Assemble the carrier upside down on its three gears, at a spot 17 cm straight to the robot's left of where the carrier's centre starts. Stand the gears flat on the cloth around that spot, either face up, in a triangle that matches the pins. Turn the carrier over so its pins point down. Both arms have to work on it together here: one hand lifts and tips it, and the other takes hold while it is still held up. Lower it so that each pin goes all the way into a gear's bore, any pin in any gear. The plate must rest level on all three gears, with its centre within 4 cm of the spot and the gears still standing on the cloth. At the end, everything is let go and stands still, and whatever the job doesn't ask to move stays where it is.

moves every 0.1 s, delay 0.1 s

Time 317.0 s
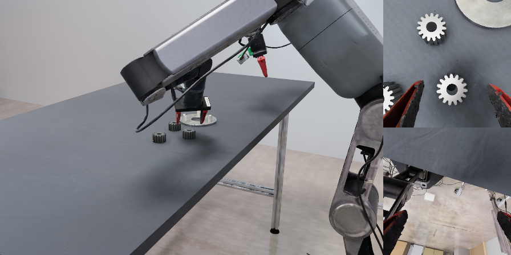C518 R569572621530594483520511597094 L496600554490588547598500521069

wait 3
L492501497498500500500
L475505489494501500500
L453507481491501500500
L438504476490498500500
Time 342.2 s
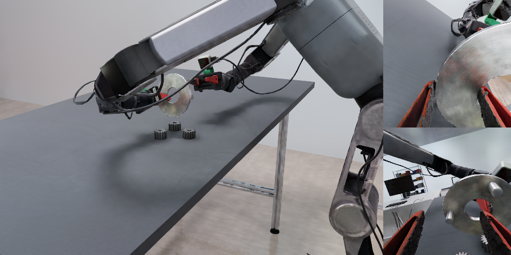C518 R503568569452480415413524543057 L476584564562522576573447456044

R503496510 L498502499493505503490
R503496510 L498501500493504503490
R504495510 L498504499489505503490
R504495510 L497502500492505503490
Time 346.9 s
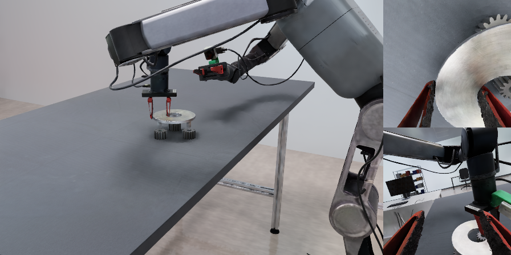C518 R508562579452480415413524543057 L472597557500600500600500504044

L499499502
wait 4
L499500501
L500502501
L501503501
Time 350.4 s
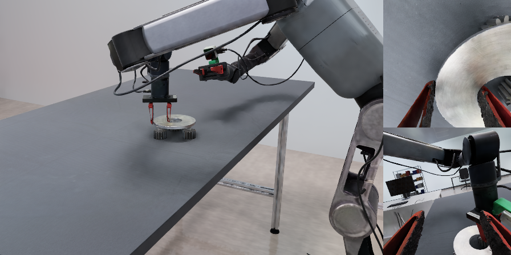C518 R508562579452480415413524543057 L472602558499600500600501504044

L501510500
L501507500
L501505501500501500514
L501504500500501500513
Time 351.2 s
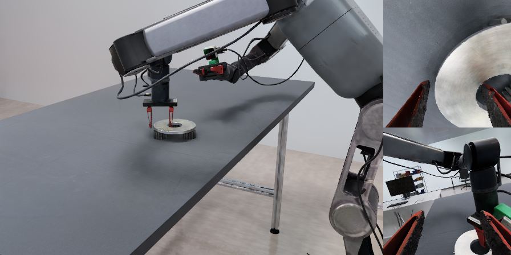C518 R508562579452480415413524543057 L473605558499600500600501504056

L501502499
L500496499
L500490499
L500486499
L500483500
L499484498
L498484498
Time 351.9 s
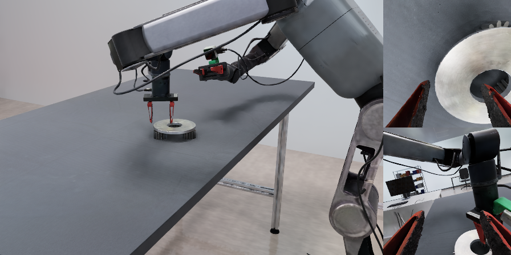C518 R508562579452480415413524543057 L473600559500600501600500504056

L499484497
L499484498
L499490498
L499496498
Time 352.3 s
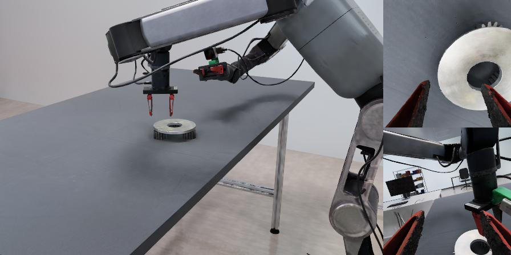C518 R508562579452480415413524543057 L473594559500600501600500503056

L500499497
L500500497
L500500498
hold
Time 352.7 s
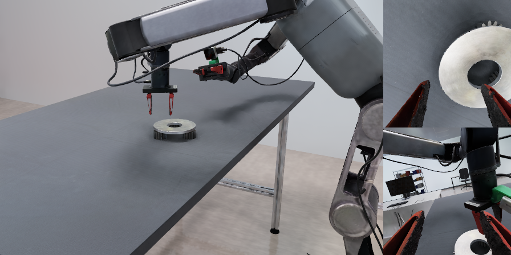C518 R508562579452480415413524543057 L473594559499600501600500504056

hold
hold
hold
hold
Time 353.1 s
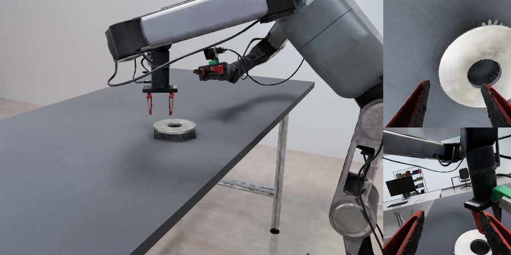C518 R508562579452480415413524543057 L473594558499600500600501504056

hold
hold
hold
hold
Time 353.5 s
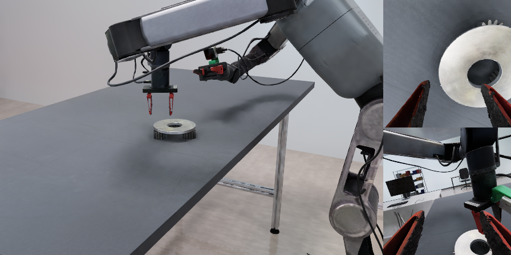C518 R508562579452480415413524543057 L473594558499600500600500504056

hold
hold
hold
hold
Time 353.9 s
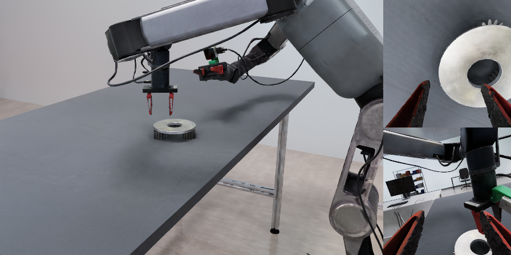C518 R508562579452480415413524543057 L473594558499600500600500504056

done
